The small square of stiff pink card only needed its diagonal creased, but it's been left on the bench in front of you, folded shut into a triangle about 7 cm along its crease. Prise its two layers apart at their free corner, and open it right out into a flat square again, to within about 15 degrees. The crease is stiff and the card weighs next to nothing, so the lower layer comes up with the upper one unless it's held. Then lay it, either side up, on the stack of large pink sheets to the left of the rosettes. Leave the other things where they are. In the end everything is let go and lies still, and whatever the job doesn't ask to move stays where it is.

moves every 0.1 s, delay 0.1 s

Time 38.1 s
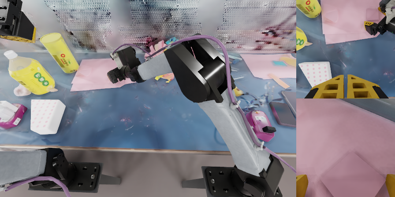C554 R456610376443554562574501567087 L424540327501589547600500498000

R507422498505501504500
R506442499504501503500
R505458499503501502500
R504469501503501502500
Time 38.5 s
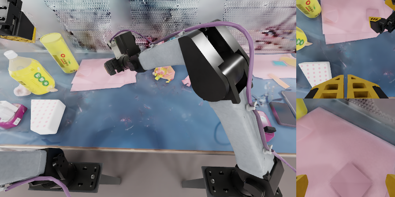C554 R457596375443552563574501567087 L424540327501589547600500498000

R503473501503501502500
R502470502504501503500
R502469503505501503500
R502470503505501503500
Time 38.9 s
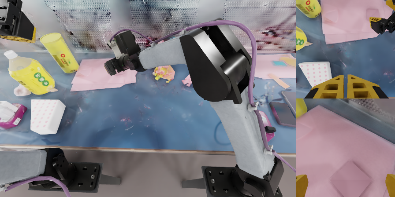C554 R458596374443554562574501567087 L424540327501589547600500498000

R501475503504501503500
R501486502502501502500
R501498502
R501505502
